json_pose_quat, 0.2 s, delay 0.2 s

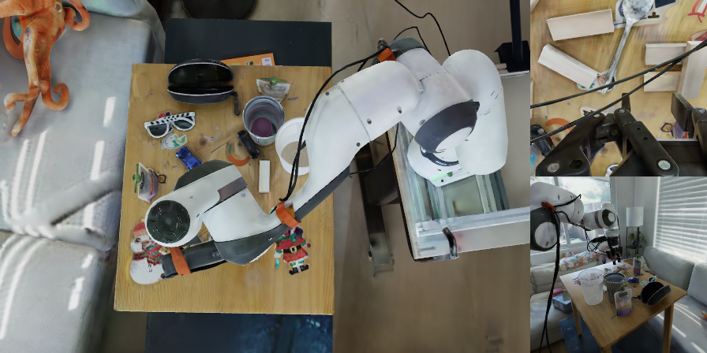R 666 123 90, 1 -17 -99, 99 13 -1, 47. Camera 528 294 1235, -3 -20 -98, -99 14 0
{"arm": {"position": [0.666, 0.123, 0.090], "rotation": [0.062, 0.656, 0.750, -0.060], "gripper": 0.047}}

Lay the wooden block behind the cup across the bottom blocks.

{"arm": {"position": [0.579, 0.101, 0.095], "rotation": [0.078, 0.696, 0.708, -0.090]}}
